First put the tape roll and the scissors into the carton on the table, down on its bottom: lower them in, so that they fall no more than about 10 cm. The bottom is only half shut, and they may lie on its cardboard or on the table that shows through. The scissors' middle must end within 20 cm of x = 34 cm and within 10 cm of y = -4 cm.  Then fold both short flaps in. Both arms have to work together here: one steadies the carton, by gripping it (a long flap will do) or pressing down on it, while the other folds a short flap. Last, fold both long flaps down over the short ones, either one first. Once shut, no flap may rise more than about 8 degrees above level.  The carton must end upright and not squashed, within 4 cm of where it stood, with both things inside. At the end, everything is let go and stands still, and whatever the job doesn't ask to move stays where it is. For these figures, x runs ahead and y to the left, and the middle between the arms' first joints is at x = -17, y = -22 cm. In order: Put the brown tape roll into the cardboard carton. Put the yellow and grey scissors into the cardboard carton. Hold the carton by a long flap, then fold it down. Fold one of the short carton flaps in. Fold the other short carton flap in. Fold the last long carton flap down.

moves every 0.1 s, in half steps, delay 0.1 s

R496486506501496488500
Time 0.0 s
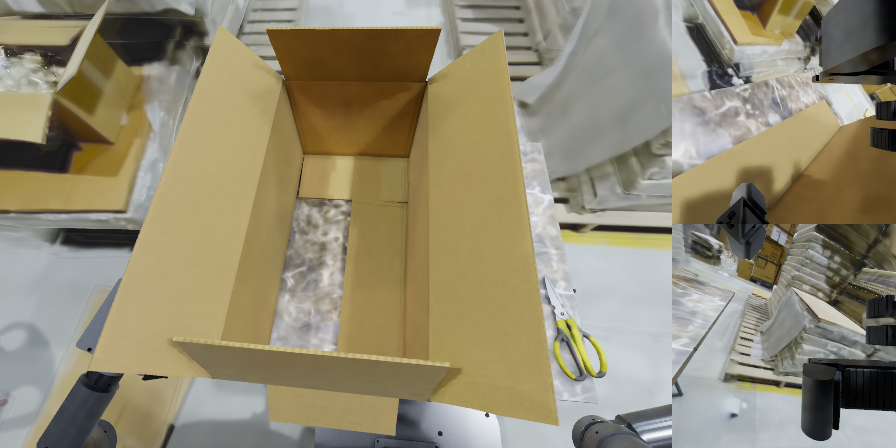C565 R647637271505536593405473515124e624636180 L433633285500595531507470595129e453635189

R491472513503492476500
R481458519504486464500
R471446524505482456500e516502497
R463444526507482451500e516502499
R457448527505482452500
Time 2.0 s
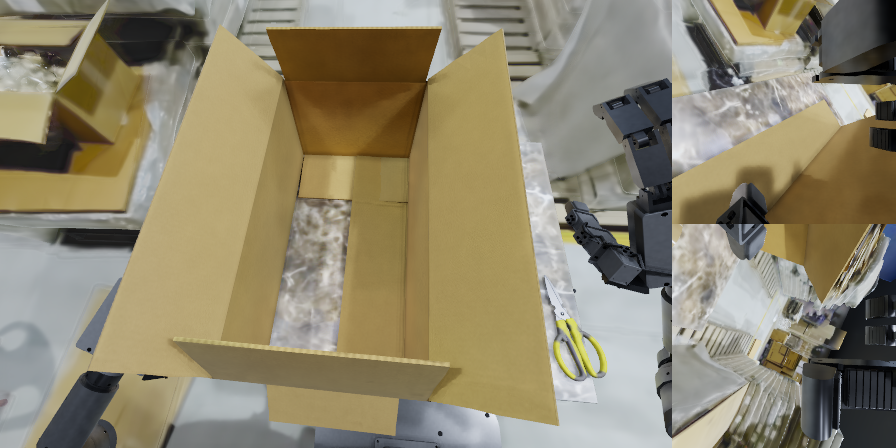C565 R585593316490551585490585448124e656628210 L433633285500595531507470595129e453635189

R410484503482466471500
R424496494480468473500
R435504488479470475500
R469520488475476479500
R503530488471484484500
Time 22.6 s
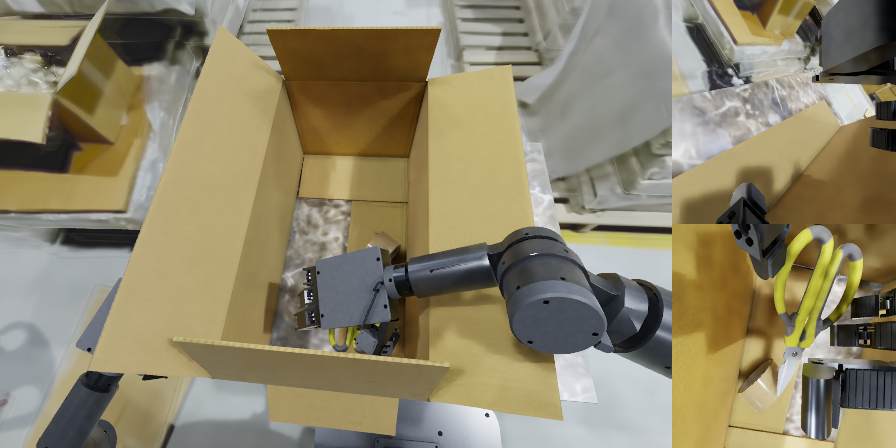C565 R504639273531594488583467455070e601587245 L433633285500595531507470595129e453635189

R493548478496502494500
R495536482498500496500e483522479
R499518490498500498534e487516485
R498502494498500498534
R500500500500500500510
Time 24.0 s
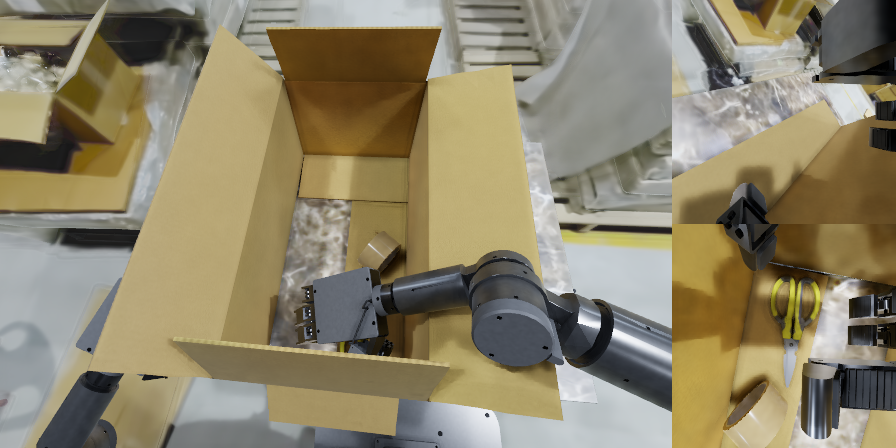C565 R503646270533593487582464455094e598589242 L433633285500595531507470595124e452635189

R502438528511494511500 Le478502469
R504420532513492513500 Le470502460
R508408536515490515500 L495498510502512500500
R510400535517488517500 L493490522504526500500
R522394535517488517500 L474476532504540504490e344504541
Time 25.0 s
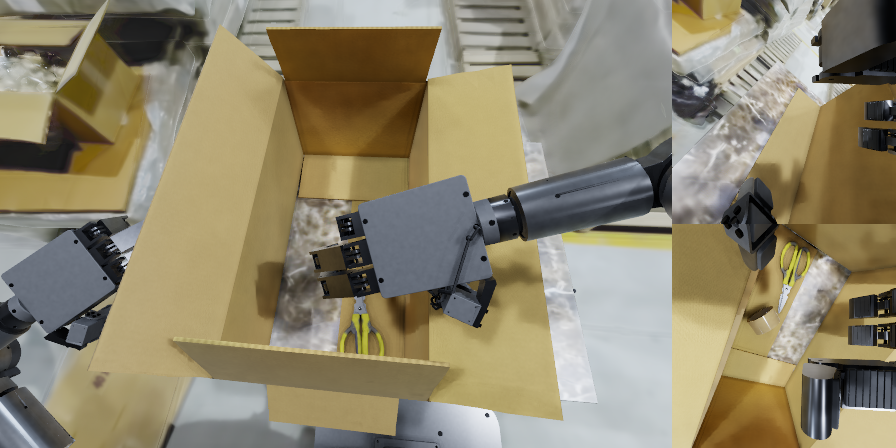C565 R518598287504598521595503470094e616582251 L418619293507596527552473581112e402626210

R613444511517482515500 L443410487485520521500
R617452505515482515500 L453404483485512523500
R622472499515480519500 L469404478485508525500
R624486495515480521500 L480400473485504525500
R608514490509482523500 L500402468486500527500
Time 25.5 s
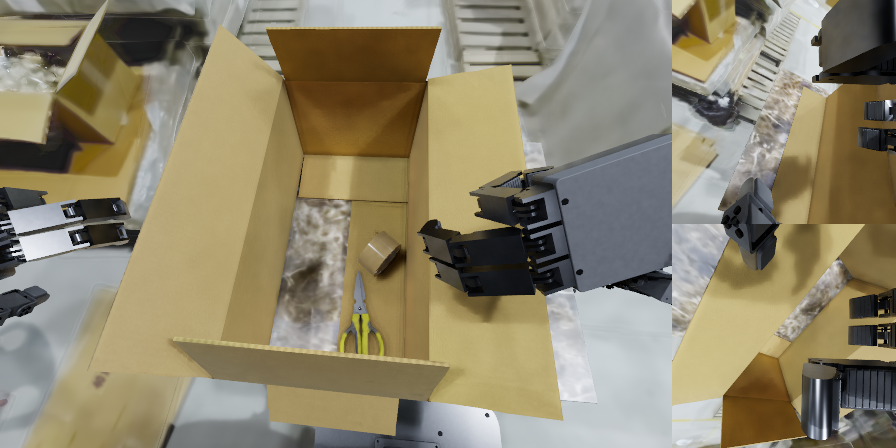C565 R549585289482591536597523490094e636586252 L405592287491599514567495574112e378601222

R589534487508484526500 L518404465488498529500
R559554483504486528500 L542414465490496527500
R533566482502488532500 L564422464490494527500
R491558484500492530500 L586446469491496523500
R459546488498494528500e475536479 L603468472493500518500
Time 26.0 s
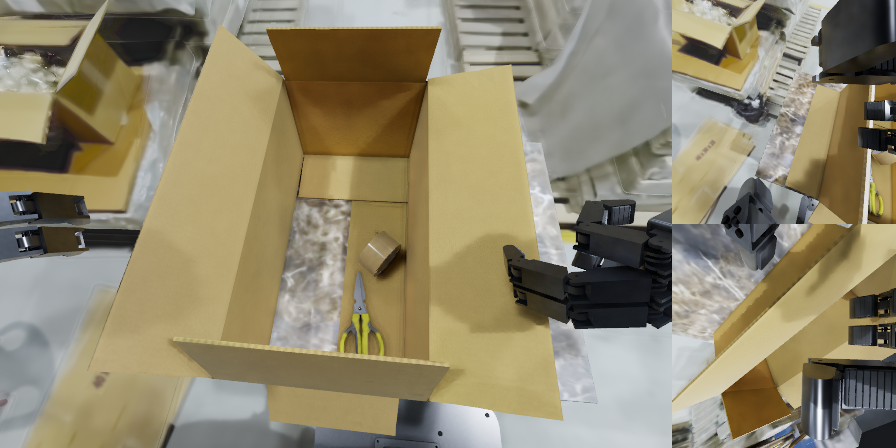C565 R565596286453579539587549506094e644600244 L414567276467594505562518576112e368576225

R444520493497498524500e467520490 L611494477493502512500
R440500498495500520500 L617512481494504508500
R456476505495500514472 L617530483494506502500
R472460508494502508472 L615542485492508498500
R475460516494504504470 L613550483490508495500
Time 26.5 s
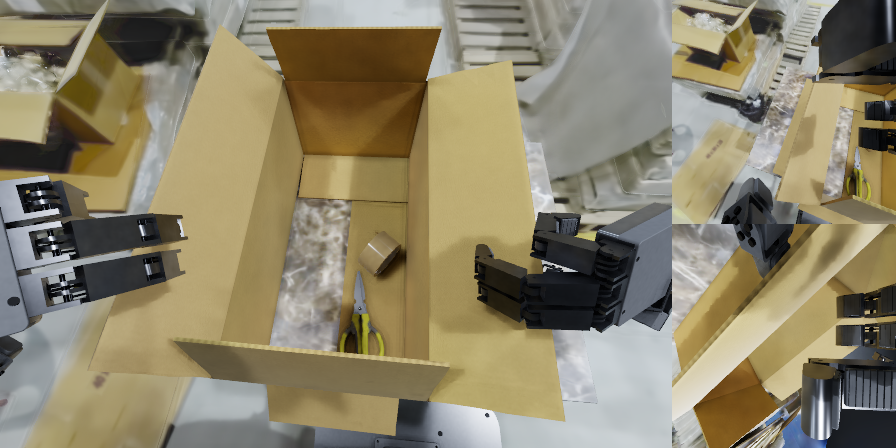C565 R553598285439571535577564504064e636604242 L442566270459591505562524575112e366558223

R475468519492506502464 L611554479489508491500
R477482517492506500487 L609554476487510489500
R479498513494504498480 L609554474485510487500
R488500507498502498495 L587546475485506487500
R498500500500500500491 L565540476485504489500
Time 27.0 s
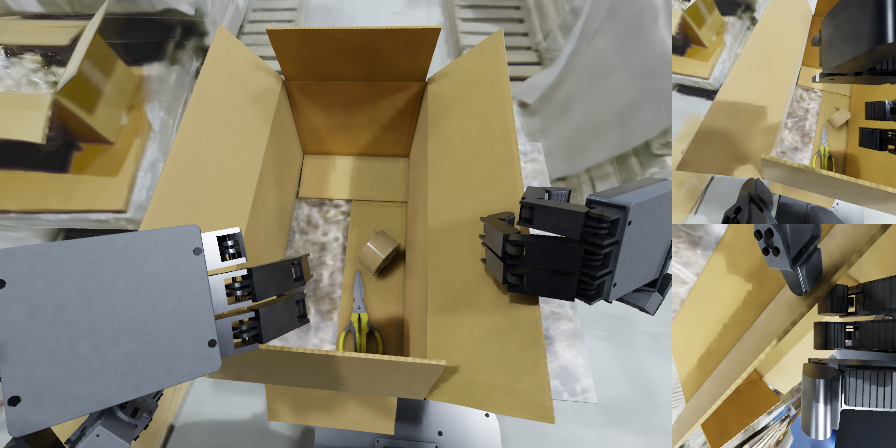C565 R547592289439572533576565497002e633602244 L472577265467594503570522567113e368544223

L537528484490502495500
L514518493492500498500
L506514496492498498500
L506514496492498498500
L506512498492500498500
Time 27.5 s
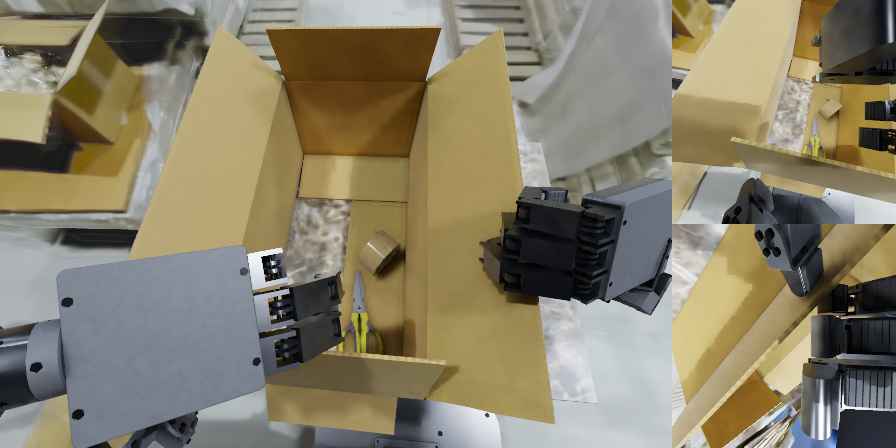C565 R547592289439572534576565497000e633602244 L476579263469595502572522566113e369541225

L506512496492498496500
L504508496
L502506500
hold
hold
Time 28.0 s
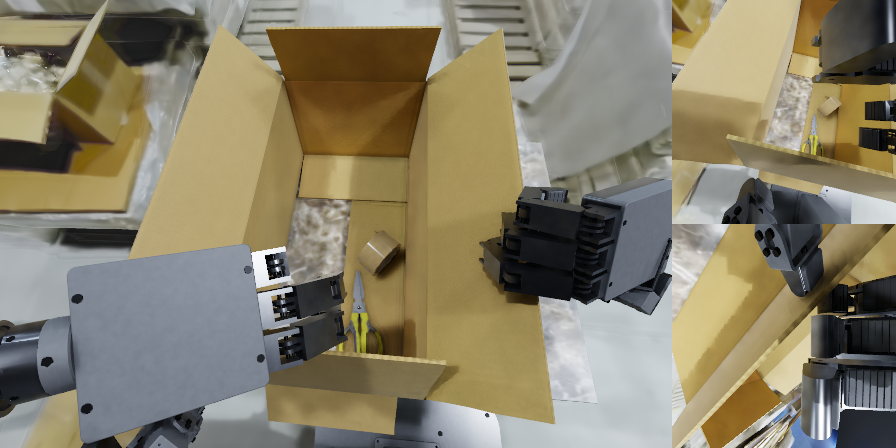C565 R547592289439572534576565497000e633602244 L476580263470595499572523566113e370540226

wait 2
L502516508498502504500
L505530516498502506500
L514538537500498506500
L521542559504496504500
L528542564504494502500
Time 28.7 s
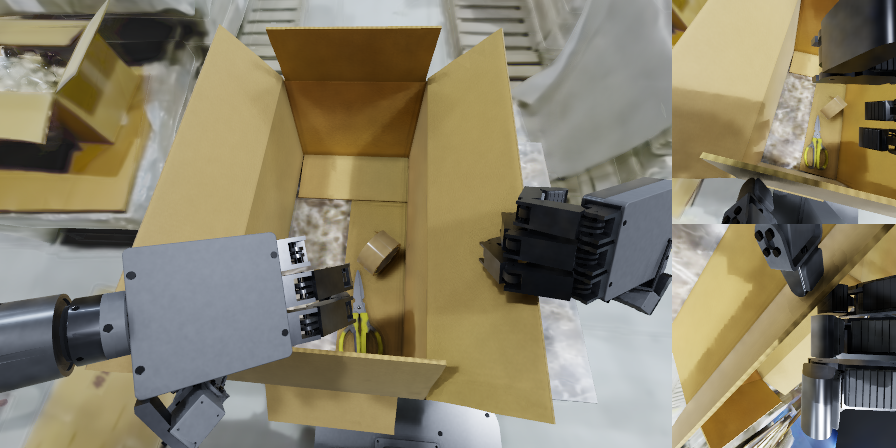C565 R547592289439572534576565497000e633602244 L478587269467594499571526566113e374537230

L532538566502492500500
L534548560500494500500
L533558552498494502500
L528570538498494500500
L524576529498496500500
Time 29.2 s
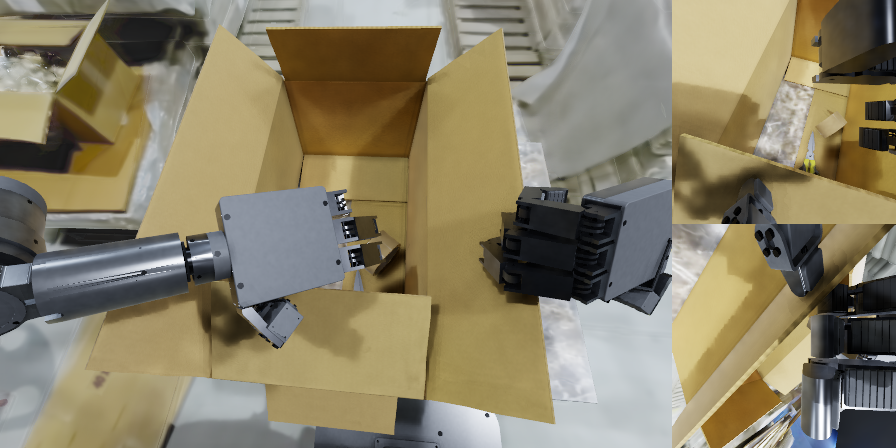C565 R547592289439572534576565497000e633602244 L488601287467594499566524571113e385535244

L518558533500494498500
L514538541502492496500
L514500567506490496500
L515472587510486493500
L514450597511482489500
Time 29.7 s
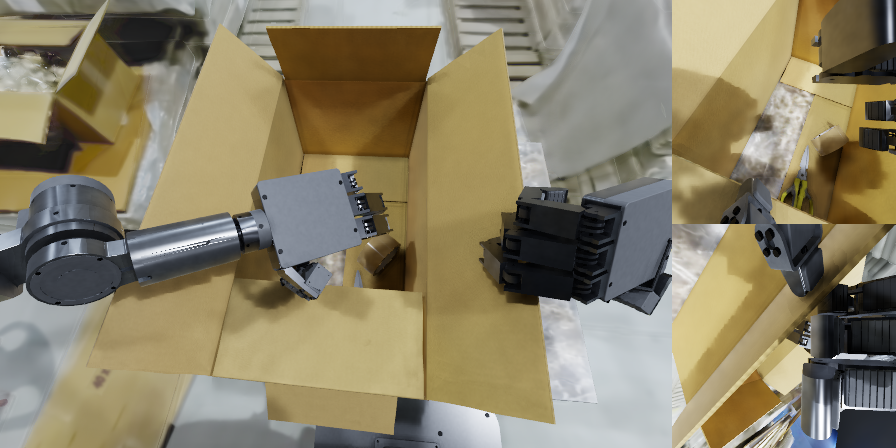C565 R547592289439572534576565497000e633602244 L492608299470595498561521577114e392538251

L512438601513482489500
L508432604516484491500
L504432602516484491500
L502430600515482489500
L500430600515482489500
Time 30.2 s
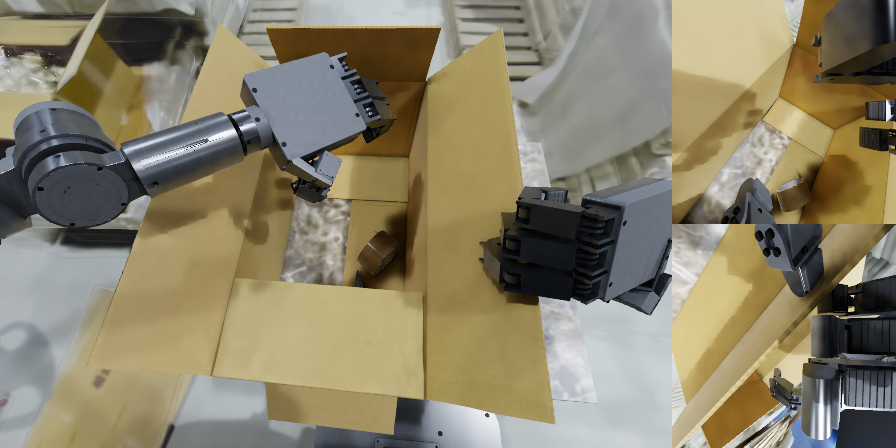C565 R547592289439572534576565497000e633602244 L494590328479597508548504588114e399536255

L498430600516482491500
L496432600516480491500
L492442601514480491500
L488452601514480491500
L487488581508484494500
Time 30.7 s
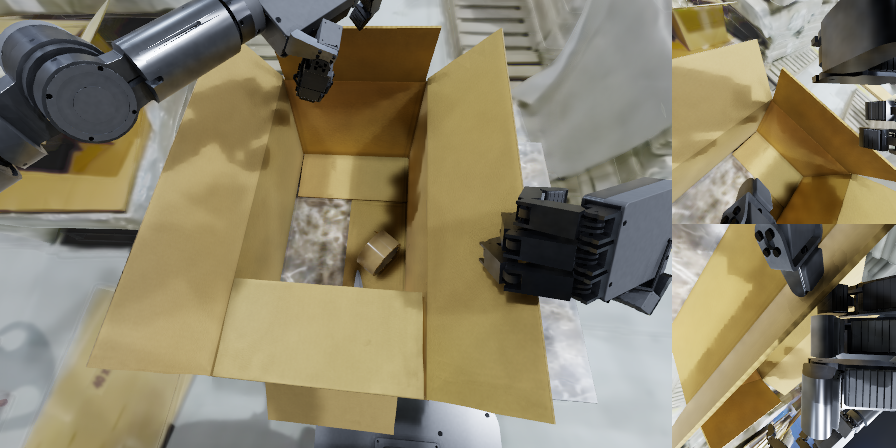C565 R547592289439572534576565497000e633602244 L492571356486597519530486594114e409536260

L488514563502486498500
L486546541496488500500
L491570519492494502500
L489566489486500503500
L492560460482506505500
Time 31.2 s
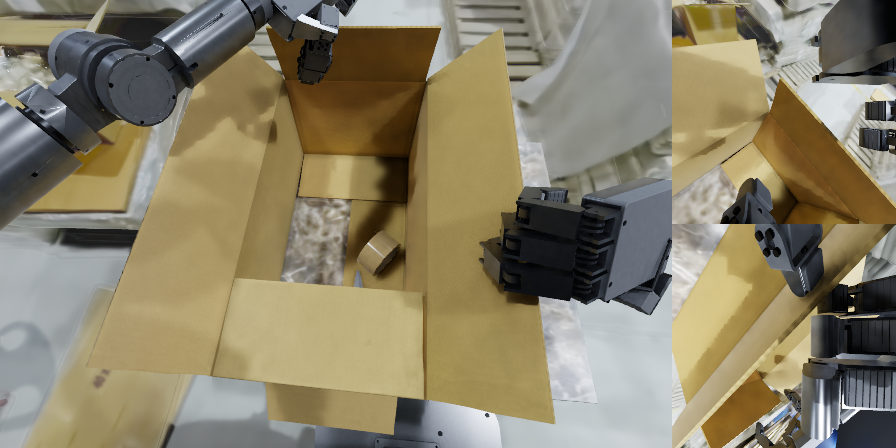C565 R547592289439572534576565497000e633602244 L489583367484598514521490597114e414543264

L494542440482510503500
L496530426480512501500
L486536431480510501500
L478546439480508501500
L463554454482502501500
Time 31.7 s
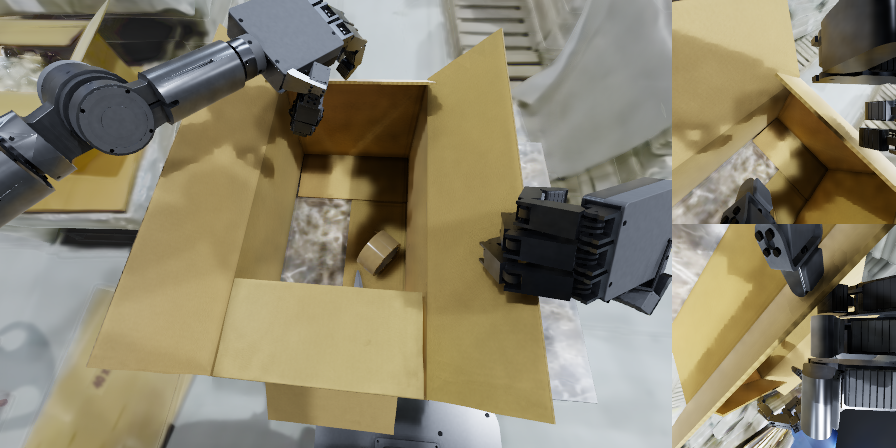C565 R547592289439572534576565497000e633602244 L487592351483599499530506595114e406543261

L452562467484496501500
L461550478488496501500
L469538486490498501500
L484520493
L496506498
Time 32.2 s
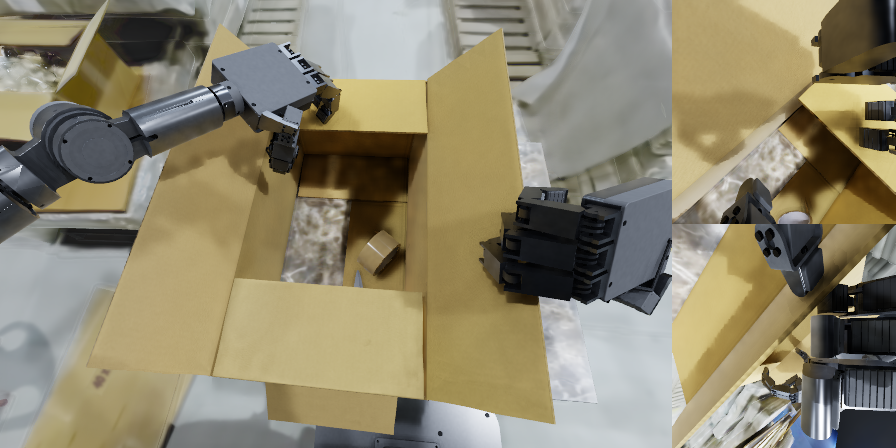C565 R547592289439572534576565497000e633602244 L477606344482597486528519594114e398547258

hold
hold
hold
R500502500500500500540 L484476495502498496500
R500500500500500500540 L465454492502496492500
R486484507498504496540 L445428487503492486500
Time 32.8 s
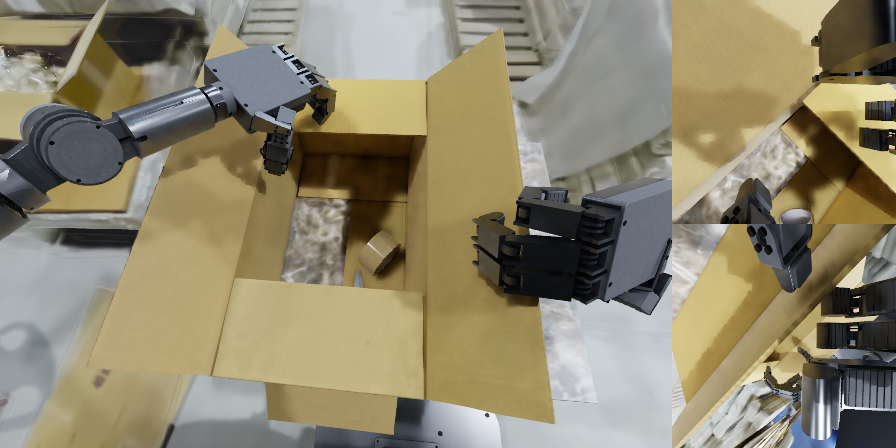C565 R547592289439572534576565497027e632601244 L475602343484598486528518594114e395547256

R475470516496508492540 L431408480503492480500
R459448522494512492540 L422404477503492480500
R447436525489516491529 L420410473503490478500
R438440528487520489513 L412420471503490478500
R430448530487524487500 L402430468503488476500
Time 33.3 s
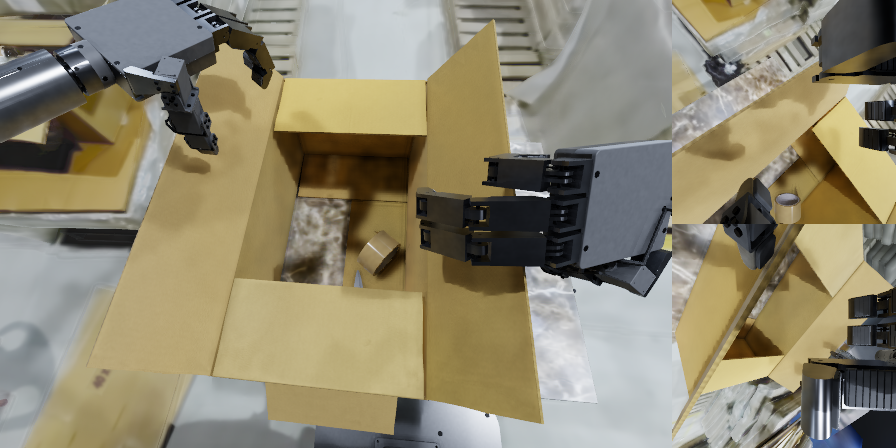C565 R535580295450580533580557481097e628596247 L453577336506599489522510597114e377550239

R422472531483528485500 L398458464498488474500
R416492531483532483500 L396482464497488476500
R416508529483534485500 L399512460494490474500
R415520527485534489500 L403534454494490474500
R421536523486530495500 L433550454493492476500
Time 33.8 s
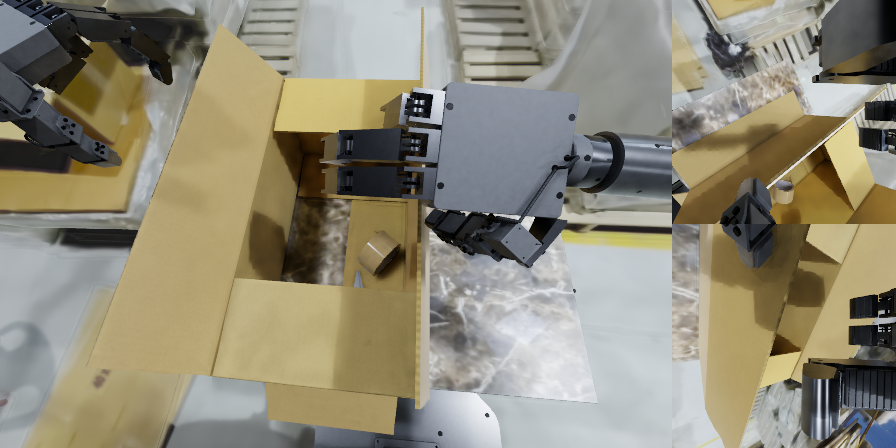C565 R512578302472592528576539449098e620592249 L424575325530594487514509599114e366569221

R425546518488528501500e468500494 L461556458493496482500
R443564515490524507500e469530480 L497560456491502486500
R459572514495522512500 L525560456489506489500
R472574506493518512500 L546540459494508492500
R484570501497514512500 L558516463500510494500
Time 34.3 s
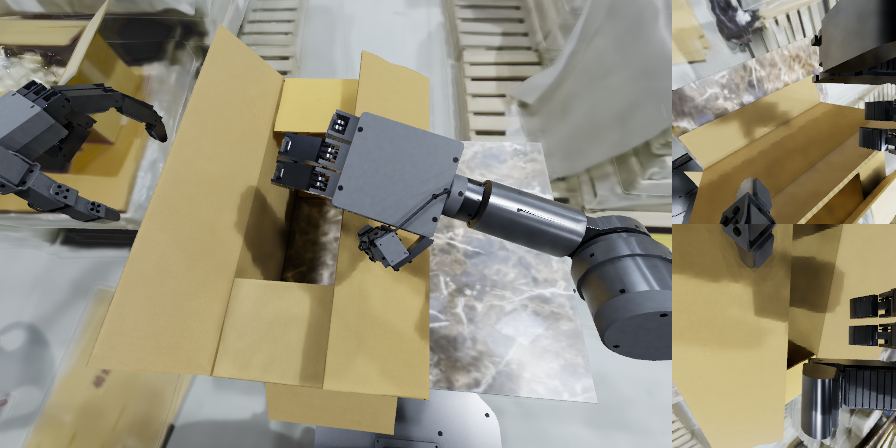C565 R499593306472593525562537431098e612597244 L424588314541589480517514597114e366586211

R502546496495512512500 L564492468504512496500
R516522493495510514500e495554454 L568472472506514498500
R540486494497506516500 L573472474508514504500
R560458494497502516500 L575476476510514507500
R588450491499502516500 L575490476509516514500
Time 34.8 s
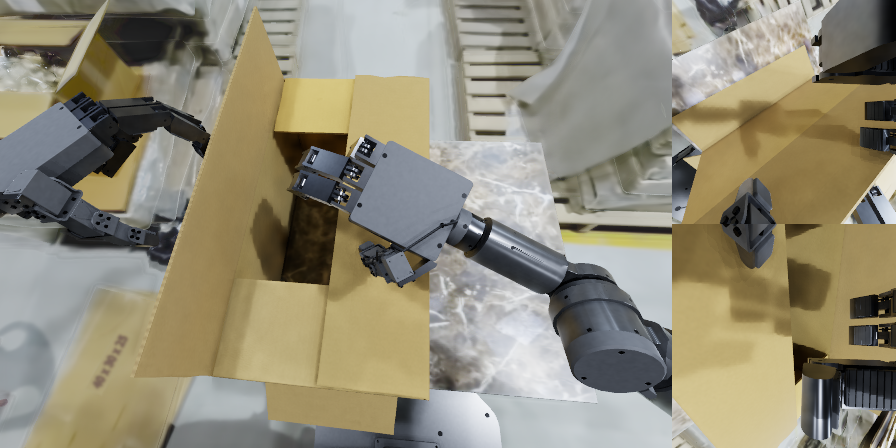C565 R503598305461589524550542424098e612611233 L443585306539590479529510595114e366585212

R605450484497502516500 L577502477509518517500
R613464481497504512500 L577518477507518520500
R617474477499504510500 L575528478503516522500
R617474475499504510500 L567542478499518524500
R615474473496504508500 L559552479497518524500
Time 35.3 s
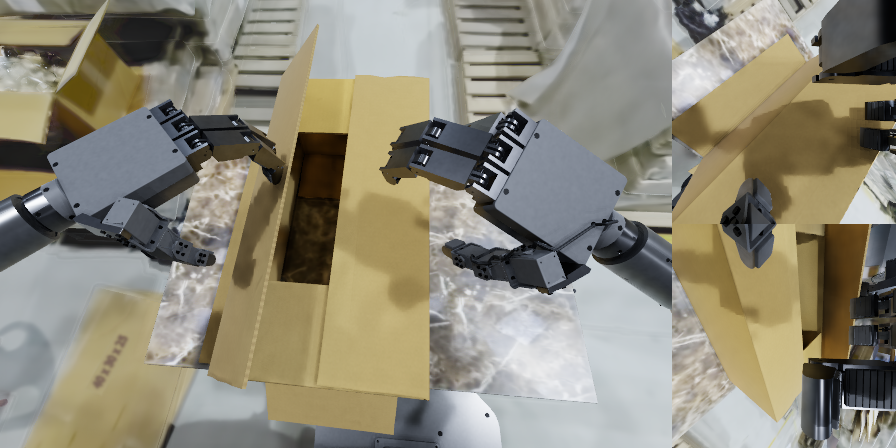C565 R533586300450583524541547422098e626622225 L464588300518596481542510590114e366568221

R591480477498504506500 L543560477495516524500
R567486480 L527564478496514526500
R533494488 L513550485495510520500
R508502498 L504536492497508516500e513486523
L502520494496504508500
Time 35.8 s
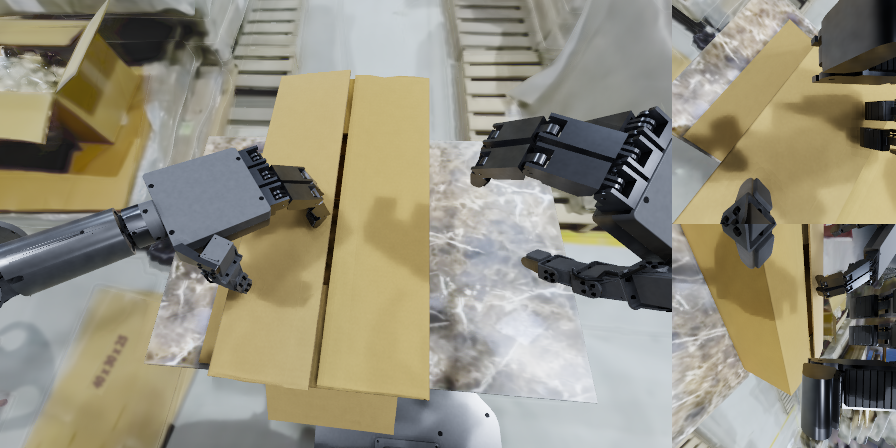C565 R551581295448582524538548421098e637626220 L472603295495597476550524583114e371555232

L500506500
hold
hold
hold
L488480505502498500500
L479460511506498500500
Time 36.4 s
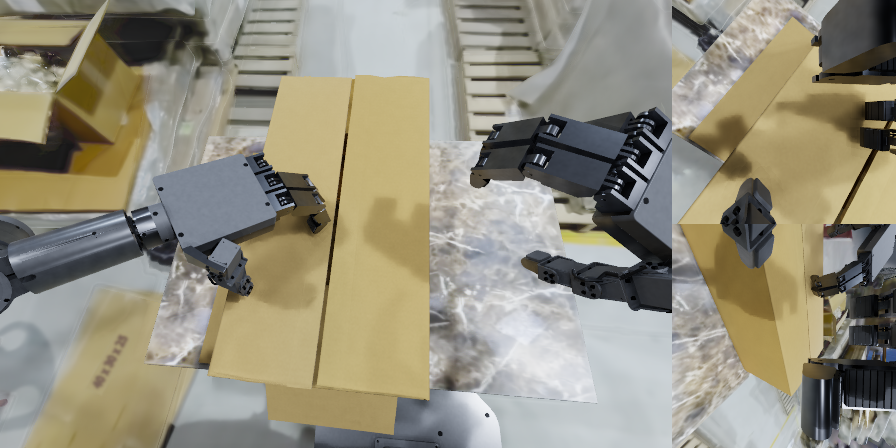C565 R551581295448582524538548421098e637626220 L472604294492596474550526583114e371555232

L465434514508498496500
L453416513508496494500
L460426508508496496500
L472444504508498496500
L486474501
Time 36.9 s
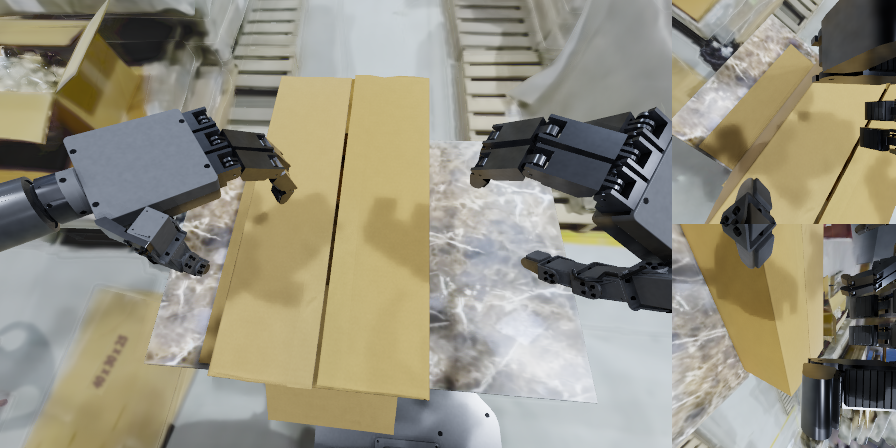C565 R551581295448582524538548421098e637626220 L462587297496598481549518585114e367556226

L496494500
hold
hold
hold
hold
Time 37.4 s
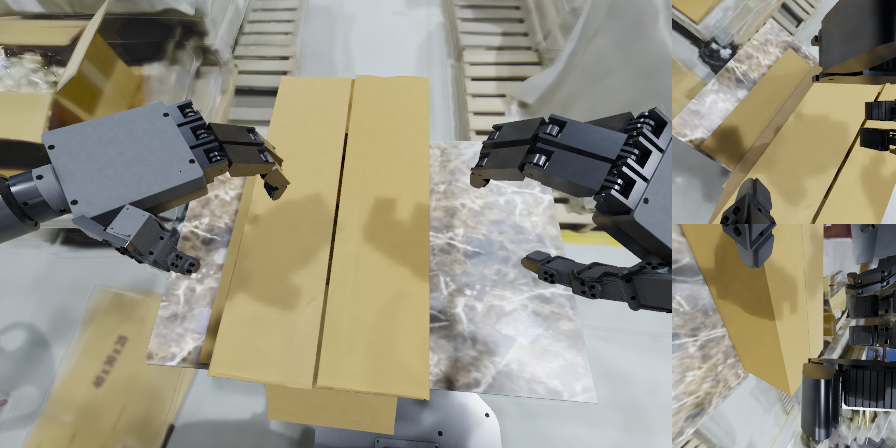C565 R551581295448582524538548421098e637626220 L461585297497598482549517586114e367558225

hold
hold
hold
hold
hold
